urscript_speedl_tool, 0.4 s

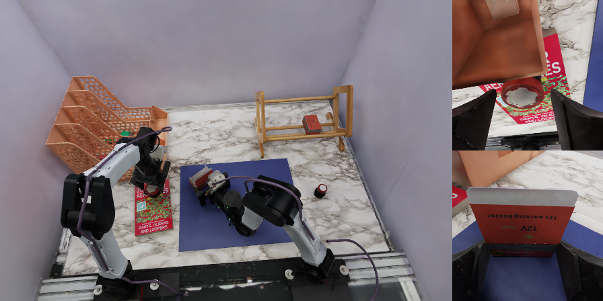R -95 896 459, -64 4 77, 76 -5 64, 82. L -290 877 436, 2 100 10, 99 -1 -16, 71. Camera 934, -1 83 56, 100 2 0

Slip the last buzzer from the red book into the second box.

speedl(in_tool([0.000, 0.000, 0.000, 0.00, 0.00, 0.00]), a=5) # right
rq_move(53) # right
speedl(in_tool([0.003, 0.000, 0.000, 0.01, 0.01, 0.00]), a=5) # left
rq_move(47) # left
